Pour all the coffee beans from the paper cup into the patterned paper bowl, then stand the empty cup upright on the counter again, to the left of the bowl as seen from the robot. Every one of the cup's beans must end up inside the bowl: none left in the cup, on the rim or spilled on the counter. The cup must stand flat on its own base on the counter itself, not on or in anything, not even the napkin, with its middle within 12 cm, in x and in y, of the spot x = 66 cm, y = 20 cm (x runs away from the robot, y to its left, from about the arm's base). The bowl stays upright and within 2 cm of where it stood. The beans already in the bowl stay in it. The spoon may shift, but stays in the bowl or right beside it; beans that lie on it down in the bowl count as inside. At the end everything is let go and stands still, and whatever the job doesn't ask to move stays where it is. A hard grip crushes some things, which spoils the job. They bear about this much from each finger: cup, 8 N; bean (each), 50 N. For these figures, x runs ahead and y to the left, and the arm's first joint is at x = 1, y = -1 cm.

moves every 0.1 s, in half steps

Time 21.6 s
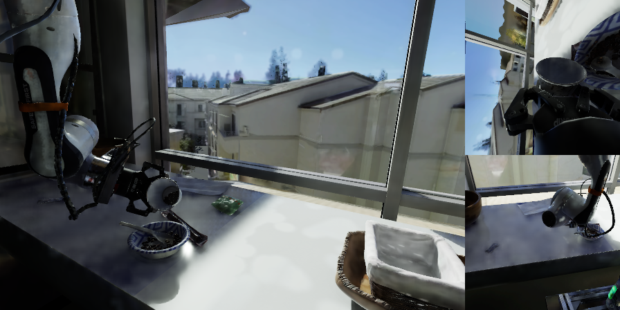C512 R459571418590537523473588461078e411440349

R501496502
R501496502
R501496502
R501496502
R501496502
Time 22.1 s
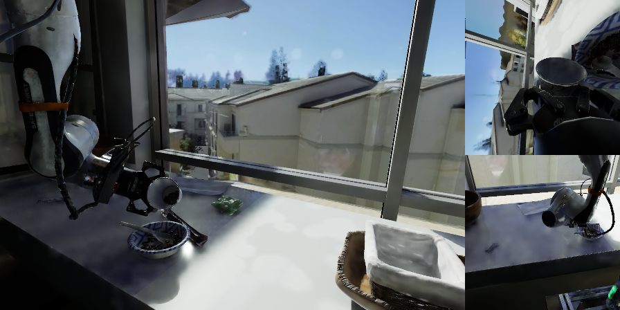C512 R459571419590537523474588461078e411440349

hold
hold
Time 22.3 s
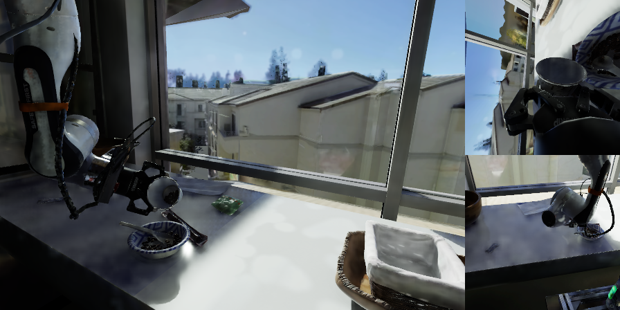C512 R459571419590537523474588461078e411440349

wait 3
R503500495511506504500
R506500492522510507500
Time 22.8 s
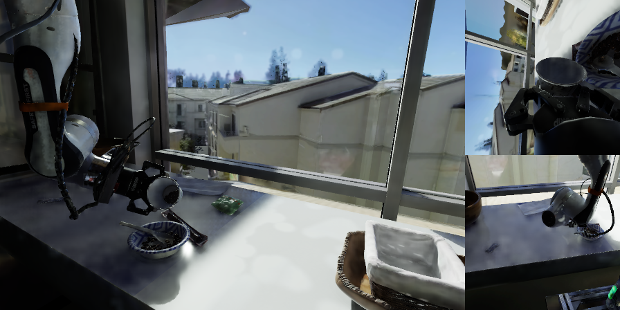C512 R460570419590537523473589463078e411440349

R512500487536516511500
R514498483544518514500
